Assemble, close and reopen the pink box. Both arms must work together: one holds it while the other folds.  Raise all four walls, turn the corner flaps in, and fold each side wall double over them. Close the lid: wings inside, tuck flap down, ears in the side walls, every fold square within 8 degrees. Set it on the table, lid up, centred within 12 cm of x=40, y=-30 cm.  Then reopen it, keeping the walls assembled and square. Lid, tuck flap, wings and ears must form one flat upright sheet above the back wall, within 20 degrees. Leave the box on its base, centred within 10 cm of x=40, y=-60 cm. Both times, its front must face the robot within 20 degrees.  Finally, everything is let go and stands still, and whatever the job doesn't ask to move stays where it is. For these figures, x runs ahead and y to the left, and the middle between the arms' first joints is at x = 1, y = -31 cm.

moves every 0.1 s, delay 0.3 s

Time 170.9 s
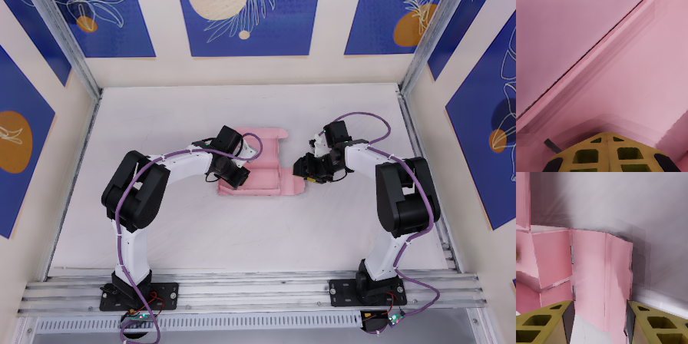C560 R531732379443580516581558500036 L487738380537590521572486433000

R498509498497498512494 L493508490495499503500
R497509498498498510494 L494508490495499503500
R497508497498497509494 L494508490495500503500
R495505498498497507494 L494508490495500503500
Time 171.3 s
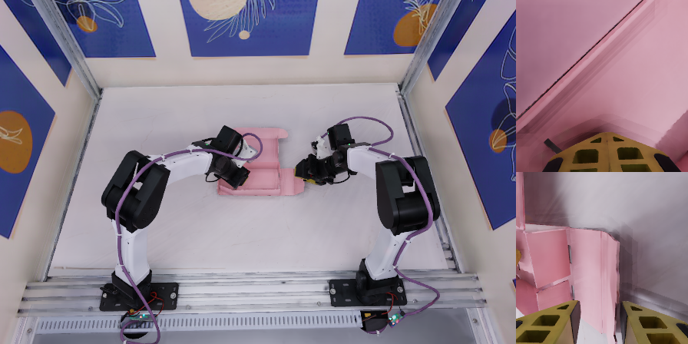C560 R531733379438577516578563498028 L487738380537590521572486433000

R495505498498497507494 L494508490495499503500
R496505498498497506494 L494508490495499503500
R496505498498497506494 L494508490495499503500
R497504498499497505494 L494508491495499503500
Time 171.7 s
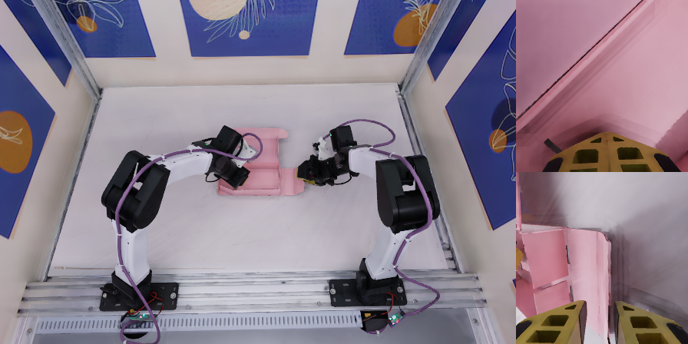C560 R532734379436575516576565497019 L487738380537590521572486433000

R497501498500498504495 L494508491495499503500
R497499499500498503495 L494508491495499503500
R498500499 L494508490495500503500
L494508490495500503500
